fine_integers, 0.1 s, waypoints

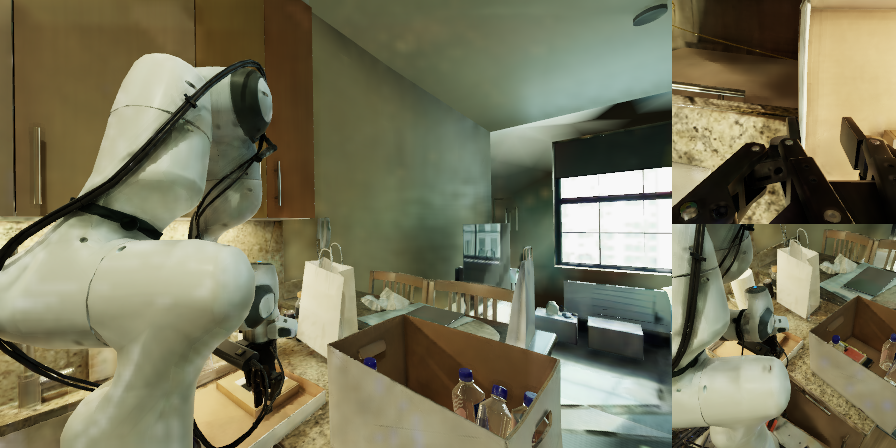R 317 189 112, 0 0 -100, 4 100 0, 32. Camera -105 -348 547, 81 59 0, 59 -81 -2
31724,18883,11224,620,31391,16,3169

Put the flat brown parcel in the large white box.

31717,18545,4283,528,31555,-27,3198
